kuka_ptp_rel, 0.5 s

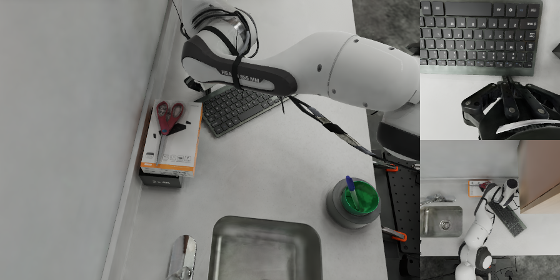R joints 5 63 -46 -60 42 107 17, 719 -259 23, -3 3 -100, 79 61 0, 2. Camera 648 303 809, 5 -45 -89, -100 -9 -1

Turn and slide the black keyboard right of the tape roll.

PTP_REL {A1 12.03, A2 -10.84, A3 -1.70, A4 -21.97, A5 -2.25, A6 8.46, A7 -11.86}
GRIP(1.9)
